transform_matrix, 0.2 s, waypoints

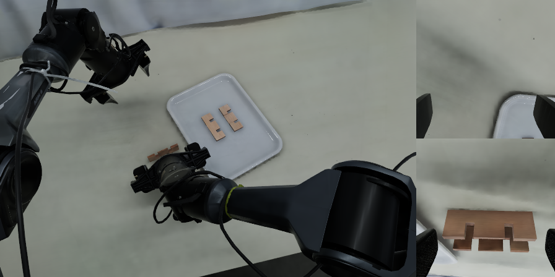R 324 79 32, 58 17 -80, -31 95 -3, 92. L 491 145 106, 20 -16 -97, 54 -80 24, 85. Camera 78 21 653, 42 -6 -90, -13 -99 0
right matrix: -0.753 -0.313 0.579 0.324 -0.267 0.949 0.166 0.079 -0.601 -0.030 -0.798 0.032; gripper: 0.092
left matrix: 0.817 0.543 0.195 0.491 0.573 -0.805 -0.157 0.145 0.072 0.240 -0.968 0.106; gripper: 0.085

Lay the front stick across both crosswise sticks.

right matrix: -0.758 -0.311 0.574 0.323 -0.264 0.950 0.167 0.078 -0.597 -0.025 -0.802 0.031; gripper: 0.091
left gripper: 0.086
